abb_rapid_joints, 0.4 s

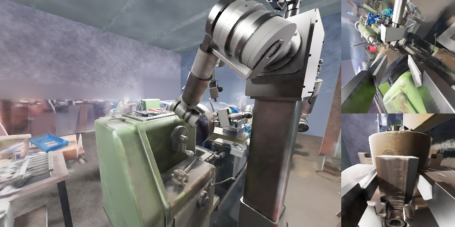R joints 97 -70 -110 -107 -13 38 124, 514 -284 -94, 96 7 -28, -27 -5 -96, 46. L joints -130 -105 159 -120 -27 100 48, 366 -78 117, 22 -63 -74, -52 57 -64, 34. Camera -157 711 170, 79 -59 -18, -60 -80 0
T_ROB_R: MoveAbsJ [97.0,-69.9,-110.5,-106.8,-13.0,37.7,123.6], vmax, fine, tool0;
T_ROB_R: g_MoveTo 46.2;
T_ROB_L: MoveAbsJ [-130.4,-104.8,158.6,-119.7,-26.8,99.8,47.8], vmax, fine, tool0;
T_ROB_L: g_MoveTo 33.5;

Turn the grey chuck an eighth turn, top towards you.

T_ROB_R: MoveAbsJ [96.8,-69.8,-110.4,-106.8,-13.0,37.6,123.7], vmax, fine, tool0;
T_ROB_R: g_MoveTo 80.0;
